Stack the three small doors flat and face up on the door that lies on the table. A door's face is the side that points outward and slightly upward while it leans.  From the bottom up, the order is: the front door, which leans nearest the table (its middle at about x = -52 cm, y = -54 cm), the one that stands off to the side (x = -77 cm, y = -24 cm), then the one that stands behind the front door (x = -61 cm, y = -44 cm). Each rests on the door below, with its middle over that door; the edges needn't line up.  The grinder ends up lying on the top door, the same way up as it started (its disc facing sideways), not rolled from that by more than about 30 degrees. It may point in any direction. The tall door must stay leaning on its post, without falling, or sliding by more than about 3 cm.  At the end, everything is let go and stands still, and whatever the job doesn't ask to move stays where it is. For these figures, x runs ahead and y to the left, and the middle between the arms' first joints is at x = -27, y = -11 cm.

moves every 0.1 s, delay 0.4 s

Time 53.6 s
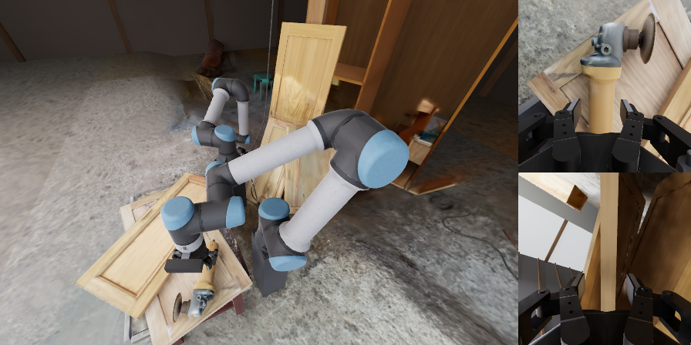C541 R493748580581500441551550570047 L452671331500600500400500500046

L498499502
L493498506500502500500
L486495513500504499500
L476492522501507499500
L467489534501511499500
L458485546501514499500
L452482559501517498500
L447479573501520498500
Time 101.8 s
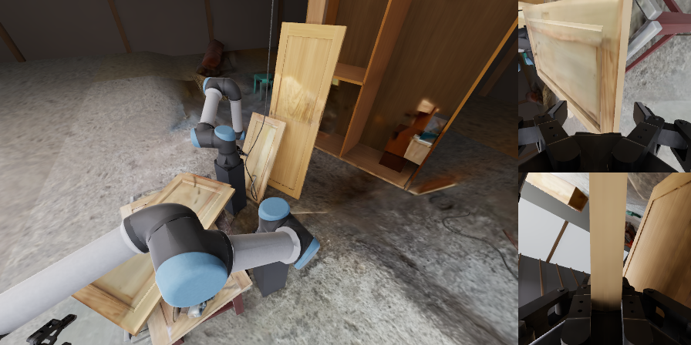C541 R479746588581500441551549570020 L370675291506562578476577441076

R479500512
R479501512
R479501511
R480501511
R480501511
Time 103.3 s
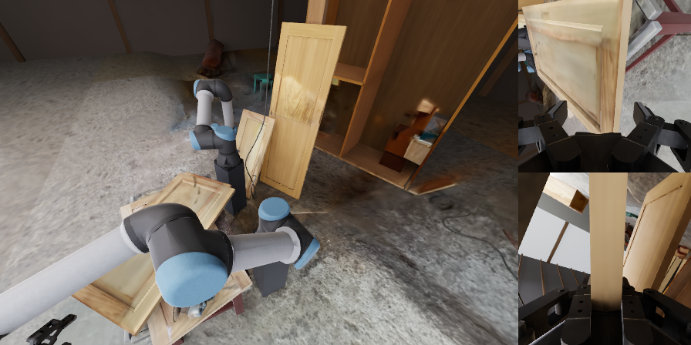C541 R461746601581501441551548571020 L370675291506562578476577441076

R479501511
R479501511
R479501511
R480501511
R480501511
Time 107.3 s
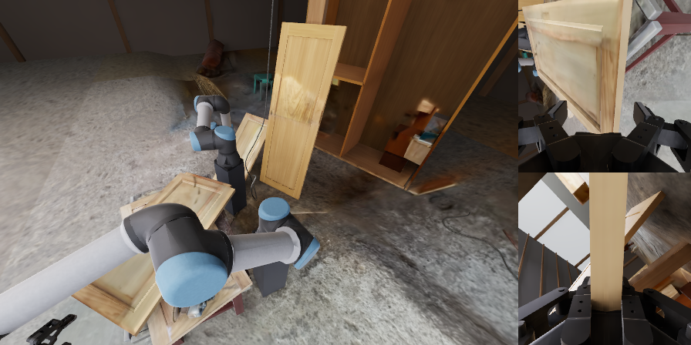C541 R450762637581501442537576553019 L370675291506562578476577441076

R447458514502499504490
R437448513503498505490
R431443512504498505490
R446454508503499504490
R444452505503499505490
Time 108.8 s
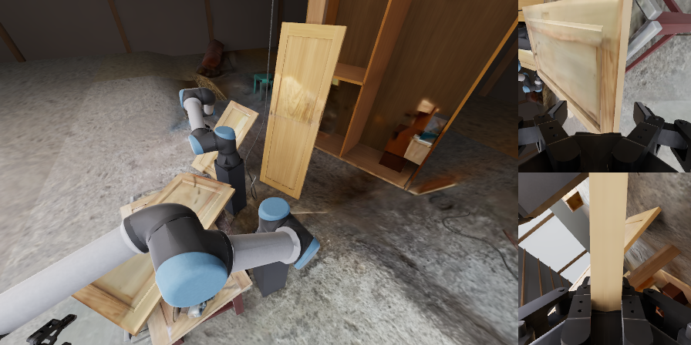C541 R410733644582516446524577559019 L370675291506562578476577441076

R445449480502497507490
R440444474502497508490
R436439470502497509490
R451451475501498507490
R451450472501497507490
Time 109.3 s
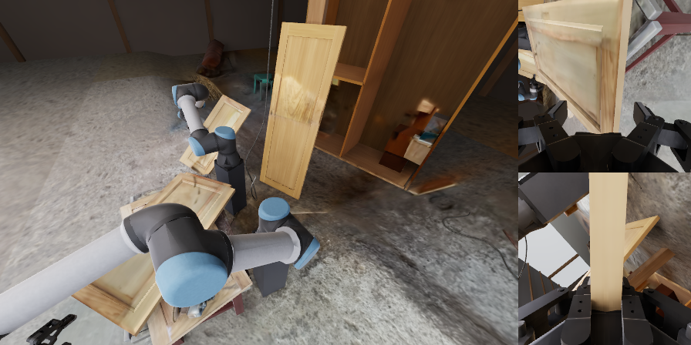C541 R392719640582524448517577562019 L370675291506562578476577441076

R450449469501497507490
R447444464501497508490
R444440458501496509490
R457452466500497508490
R457450463500497508490
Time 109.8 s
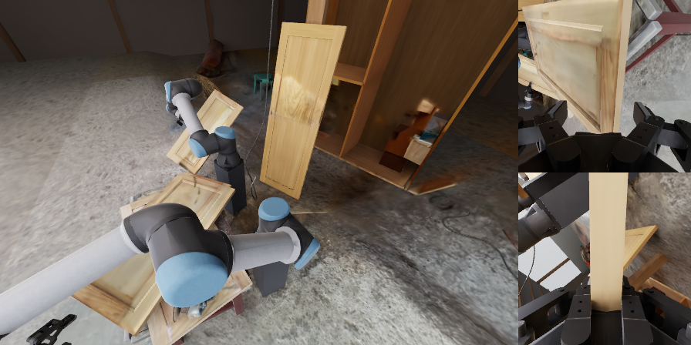C541 R375704632581532451509576565019 L370675291506562578476577441076

R457449460500497509490
R455444454500496509490
R452440448500496510490
R464452458500496508490
R465451455500496508490
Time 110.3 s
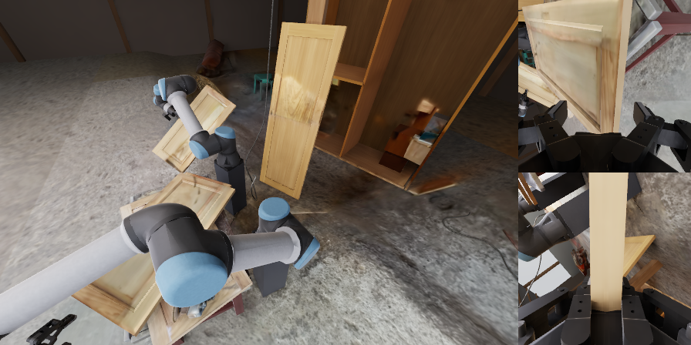C541 R360689622580539455501575566019 L370675291506562578476577441076

R466449452500496509490
R464445445499496510490
R463440439499495511490
R472452451499496509490
R474451448499496509490
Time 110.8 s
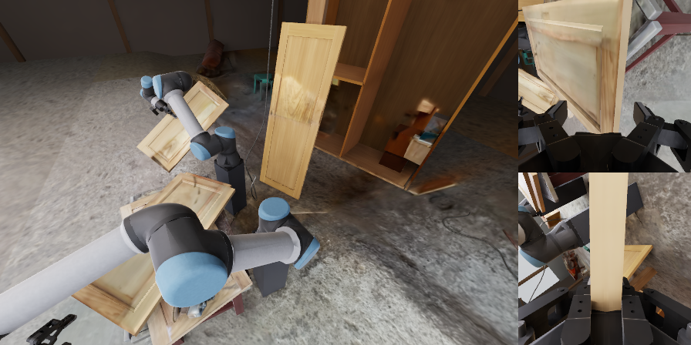C541 R347675608578547458491574567019 L370675291506562578476577441076

R475450446498496509490
R475446439498495510490
R475442433498494511490
R482453447498495509490
R484452444498495509490
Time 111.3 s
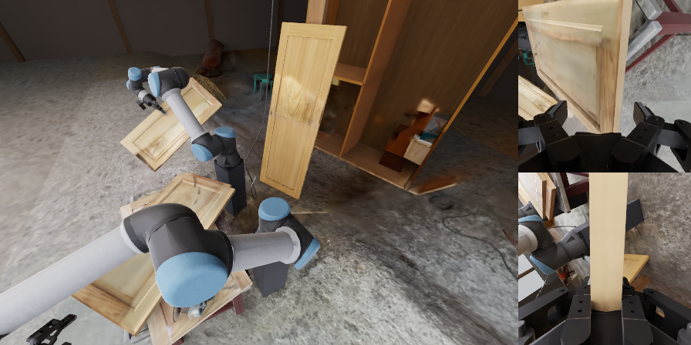C541 R337660593574555461481573566019 L370675291506562578476577441076

R486451441497495509490
R487447434497495510490
R488443428496494511490
R492455443497495509490
R495454442497495509490
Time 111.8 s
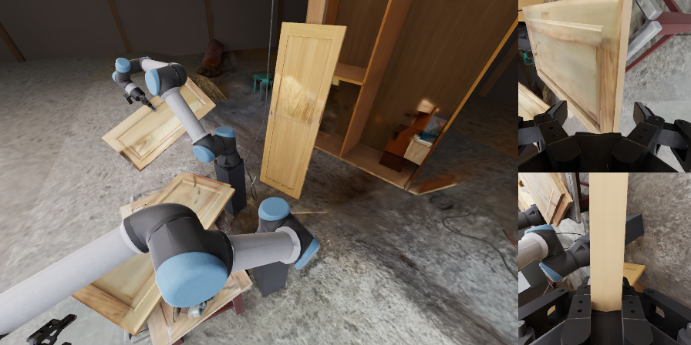C541 R329645575570561464471571564019 L370675291506562578476577441076

R497454441497495509490
R499453440497495509490
R501452438496494510490
R503455441496494509490
R504458444496494509490
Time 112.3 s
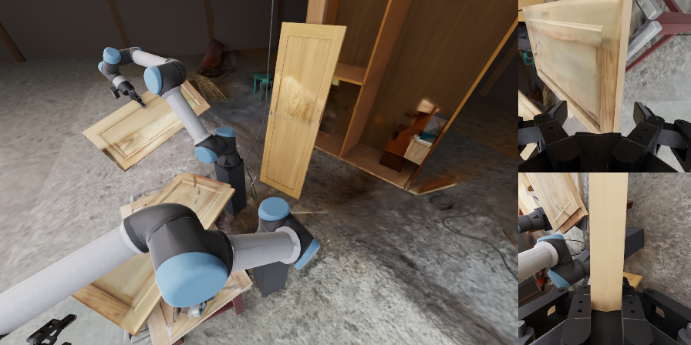C541 R326631557565567466460569560019 L370675291506562578476577441076

R504468459497496506490
R503478472498497504490
R503486484499499503490
R502492492
R502495496
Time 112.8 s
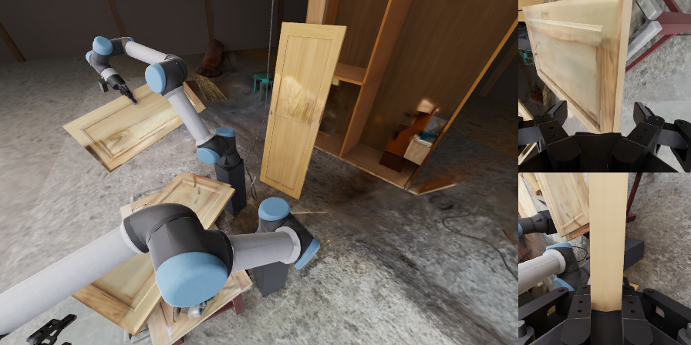C541 R325619539561572467451567555019 L370675291506562578476577441076

R501497498
R501498499
hold
hold
hold
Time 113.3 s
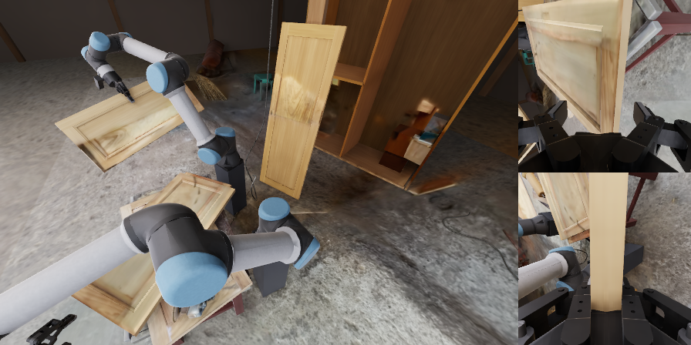C541 R326614534559574467448566554019 L370675291506562578476577441076

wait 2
R498503493499499499490
R495510471498498500490
R490521437496497500490
R489535397494496500490
R494547355492494500490
R498539376494495500490
R511546350492494499490
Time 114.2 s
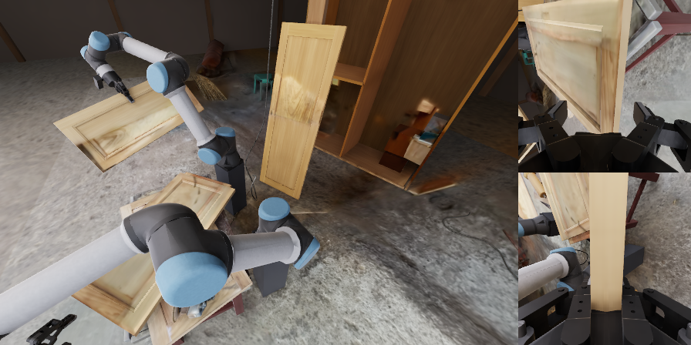C541 R325615530559574467447566553019 L370675291506562578476577441076

R513534388494495499490
R530542359493494497490
R527532392494495498490
R548541362493494496490
R540531394494495497490
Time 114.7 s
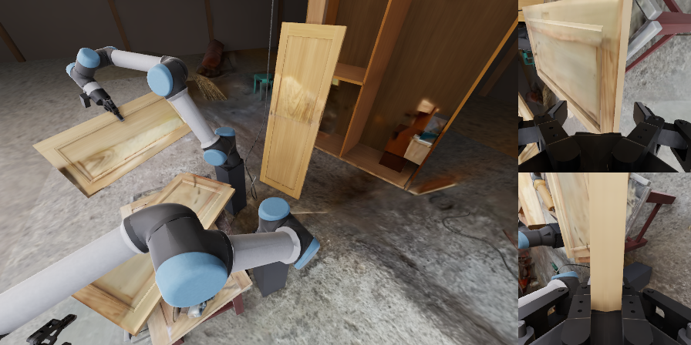C541 R324626496561571465445570545019 L370675291506562578476577441076

R564539368493494495490
R553529399495495496490
R577536379494494495490
R562527409495496496490
R585532396494495494490
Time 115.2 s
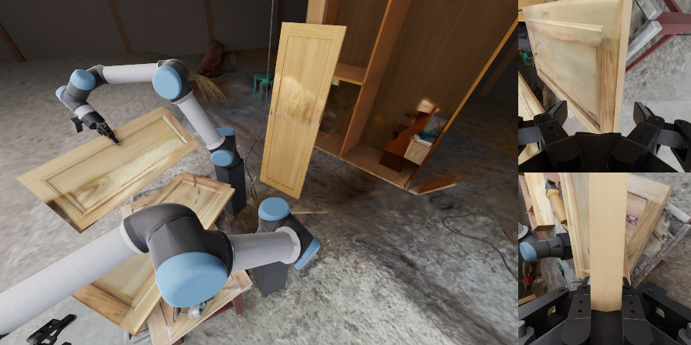C541 R334637459565567464444574537019 L370675291506562578476577441076

R567524423495496495490
R586527415495495494490
R595527417495494493490
R578521435496495494490
R576519442497496494490
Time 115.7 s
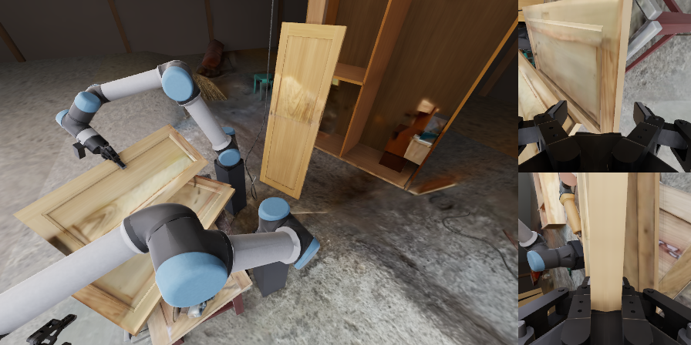C541 R356648424571561464446579529019 L370675291506562578476577441076

R560514458498497496490
R542510471498498497490
R526506482
R514503490
R506501494
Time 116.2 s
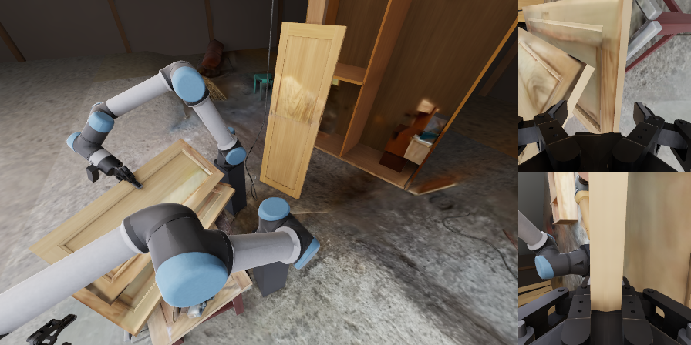C541 R380654403576555466450584523019 L370675291506562578476577441076

R503501497
R501500498
hold
hold
hold
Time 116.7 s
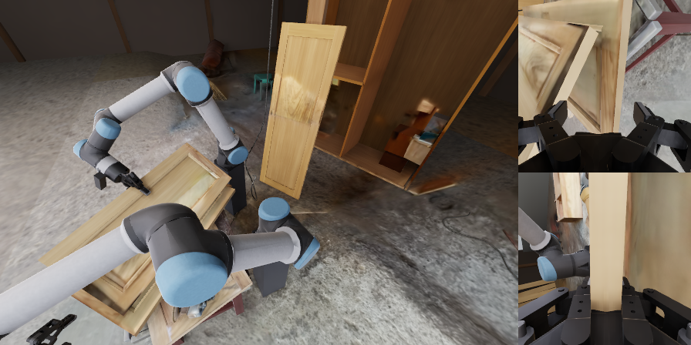C541 R386656399578553466451585521019 L370675291506562578476577441076

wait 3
R500506500
R500512500500500499490
R500518500500501498490
R500522500
R500521500
R499520500
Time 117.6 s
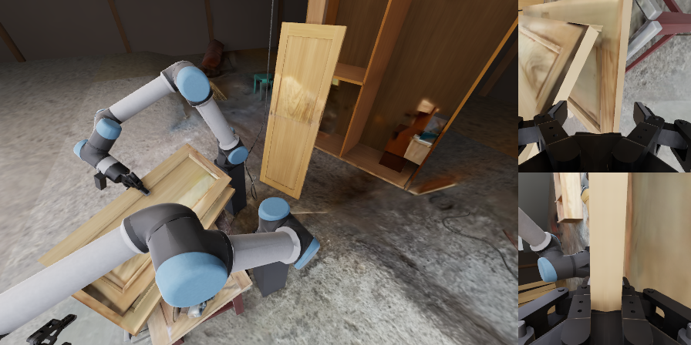C541 R386656399577553466451585521019 L370675291506562578476577441076

R499519501
R500511500501500500519
R501504500502500501519
R496499502502500502527
R491496504501500501527
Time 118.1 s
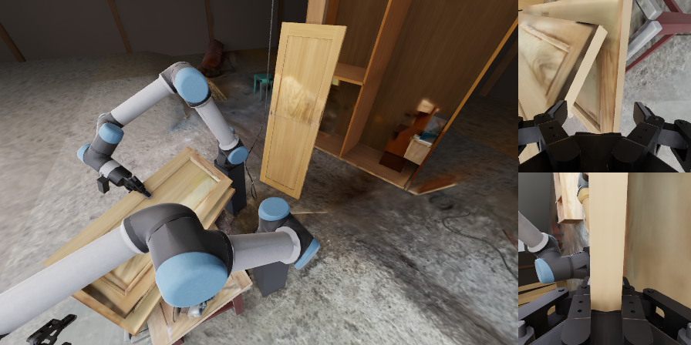C541 R387661398578552465452585521019 L370675291506562578476577441076

R486494507501500501527
R481493509501500501512
R483495508
R482495509
R481496509
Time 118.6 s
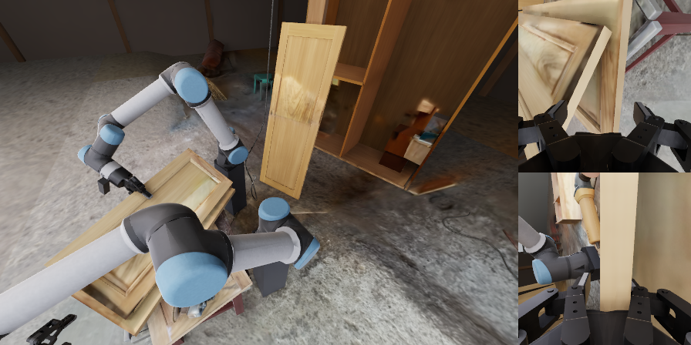C541 R386662399577553465452585522043 L370675291506562578476577441076

R480496510
R478495511
R482497509
R484504508
R487512507
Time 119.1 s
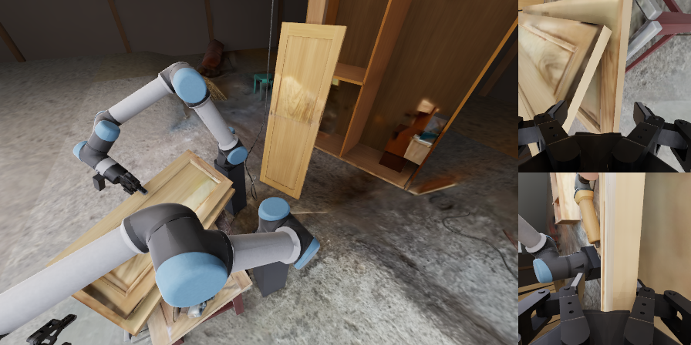C541 R381659401577554465451584523047 L370675291506562578476577441076

R488518506
R488523506
R489525506
R489527506
R490528506
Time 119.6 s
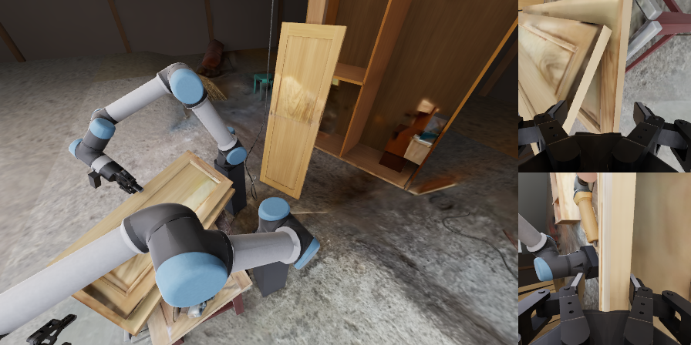C541 R377658403577554465451584523047 L370675291506562578476577441076

R490528506
R491529505
R491529505
R492529505
R492529505
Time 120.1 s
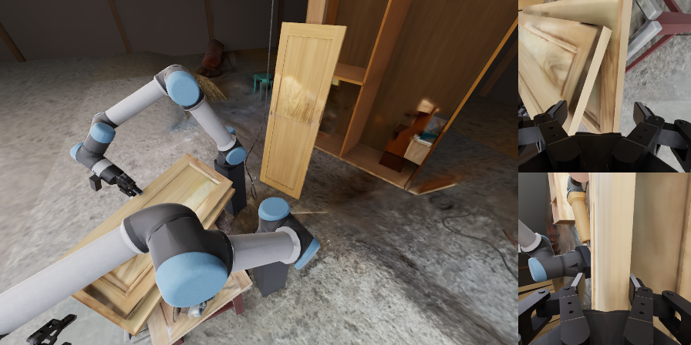C541 R374664404577554465451584523047 L370675291506562578476577441076

R493529505
R493529505
R494529505
R494529505
R495529505
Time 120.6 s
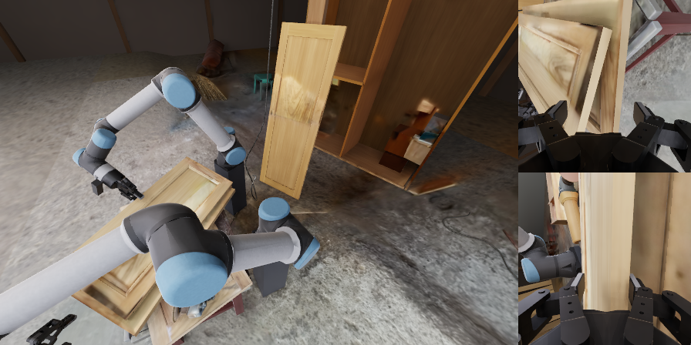C541 R372672405577554465451584523047 L370675291506562578476577441076

R495530505
R496530504
R496530504
R496530504
R492524506
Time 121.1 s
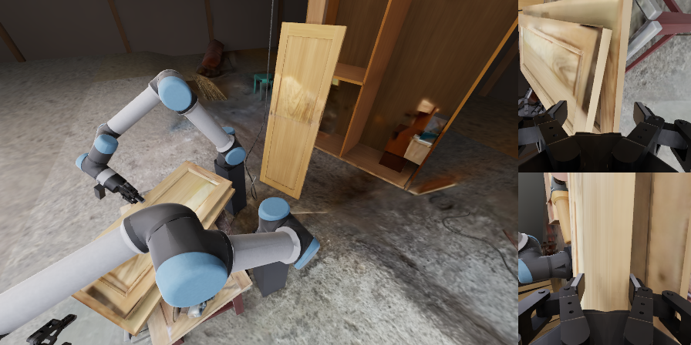C541 R370679405577554465451584523047 L370675291506562578476577441076

R487518509
R483512511
R479508512
R465493518
R452479524
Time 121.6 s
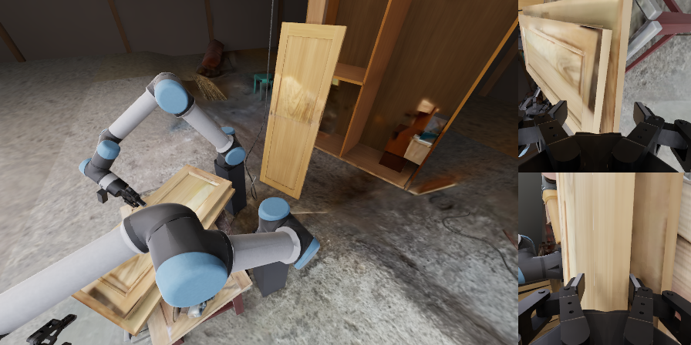C541 R369686406577554465451584523047 L370675291506562578476577441076

R451459524502499503538
R454443523503499507538
R459432521505499510538
R464424519506500512538
R473441515505500509529
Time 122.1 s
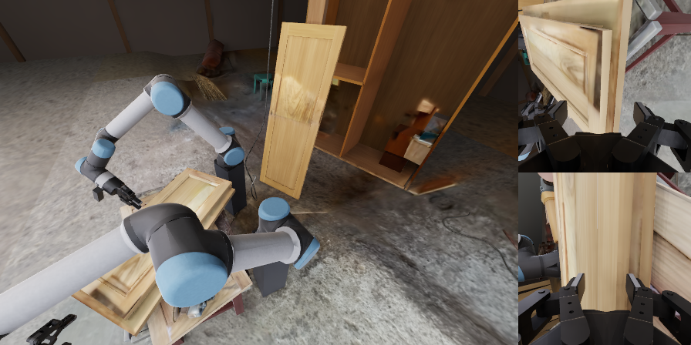C541 R361684410577554465451584523047 L370675291506562578476577441076

R482459511504500506515
R489478508502500504500
R494490505
R496497504
R497500503
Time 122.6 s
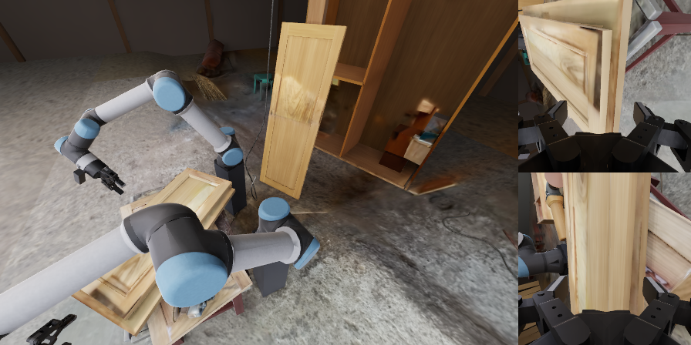C541 R349665415572562468444579526084 L370675291506562578476577441076

R497501503
R498502502
R499502501
hold
hold
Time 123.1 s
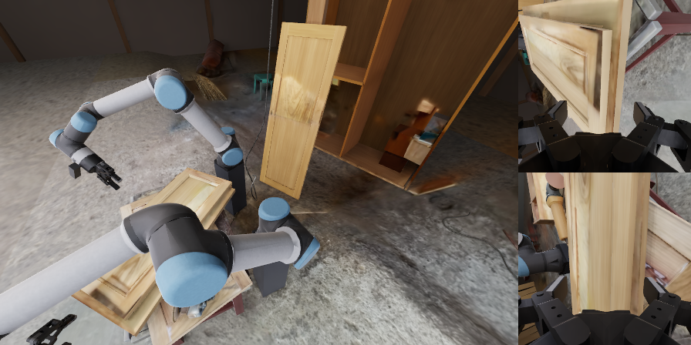C541 R348661416570564468442577527085 L370675291506562578476577441076

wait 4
L500499501499500501500
L503497504498502502500
L507494510496505504500
L512490516494509506500
L518486524492513509500
L525484530489517511500
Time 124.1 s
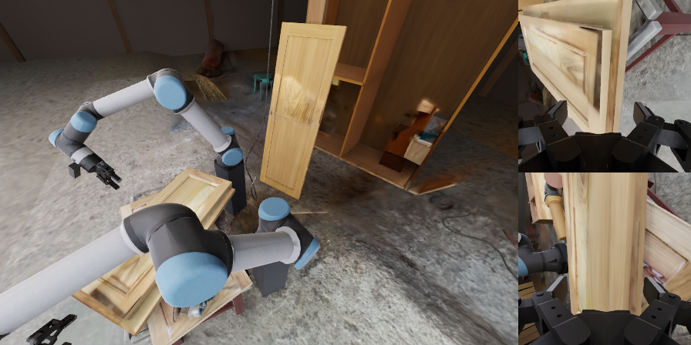C541 R347661417570564469441576527085 L371676291506562578476577441076

L533482536487521513500
L541482541485524515500
L549483545484527516500
L557485547482529518500
L565489548481531518500
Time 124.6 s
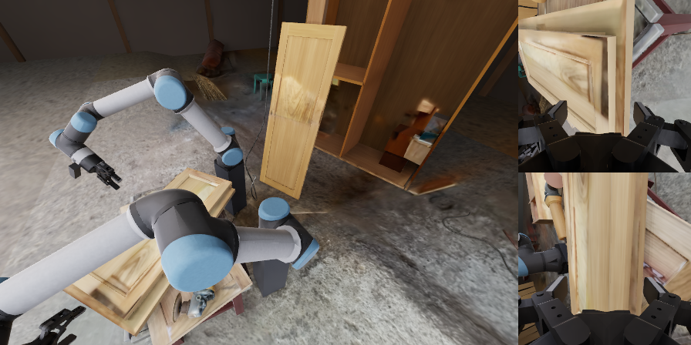C541 R347661417570564469442577527085 L375673296509568573465571439076

L572494548480533519500
L578499547480534519500
L583505544479534519500
L587510541479534518500
L589516537479533517500
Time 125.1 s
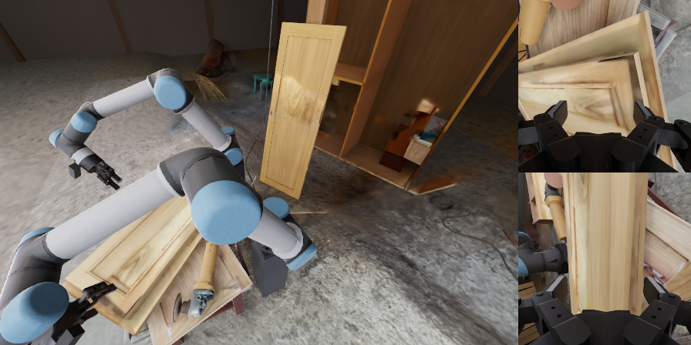C541 R347661416570564469442577527085 L392668310515582555435550443076

L589521532480532516500
L587526527480531515500
L583529522481529514500
L578531517482526513500
L571531513484524512500
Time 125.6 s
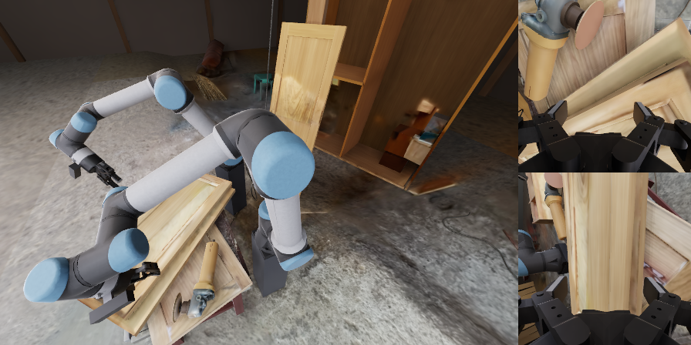C541 R347661416570564469442577527085 L415670322514593533412527460076

L562530510486521510500
L553527507488518508500
L542523505490514506500
L530517503493510505500
L519511501495506503500
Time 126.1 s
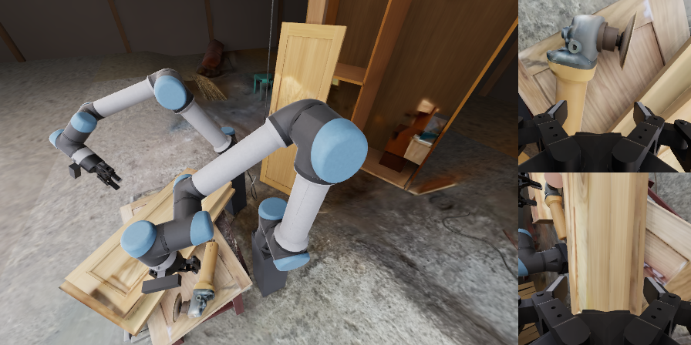C541 R347661416570564469442577527085 L440679329506599511402508485076

L510506501497504502500
L505503500
L502501500
hold
hold
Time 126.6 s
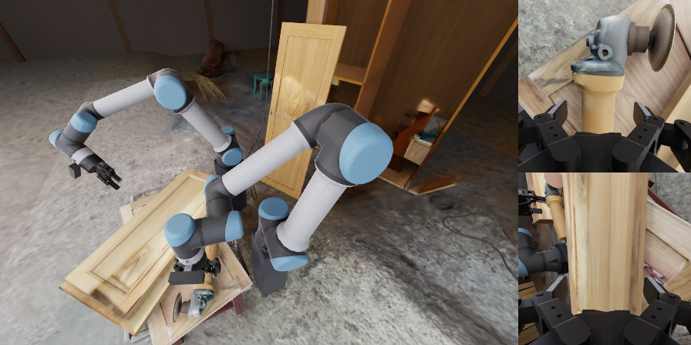C541 R347661416570564469442577527085 L452685330501600501400501498076

hold
hold
hold
L500506501
L500512502
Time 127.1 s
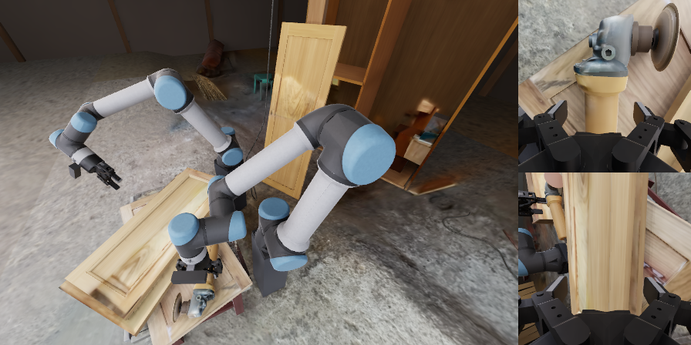C541 R347661416570564469442577527085 L453685330500600500400500499076

L500518502
L500522503
L500524503
L500525503
L501525503
L501526503
L501520502
L501520501
